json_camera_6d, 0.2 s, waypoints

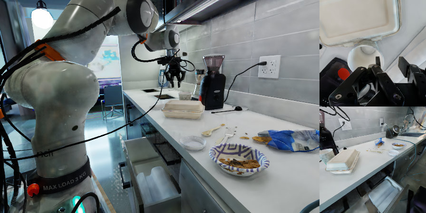R 102 -131 1054, 12 95 29, -86 -5 51, 36. Camera 290, -4 -97 -24
{"arm": {"position": [0.102, -0.131, 1.054], "rotation": [-0.504, 0.310, -0.806, -0.856, -0.053, 0.515], "gripper": 0.036}}

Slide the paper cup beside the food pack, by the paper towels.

{"arm": {"position": [0.111, -0.134, 1.066], "rotation": [-0.400, 0.269, -0.876, -0.897, 0.080, 0.434], "gripper": 0.036}}
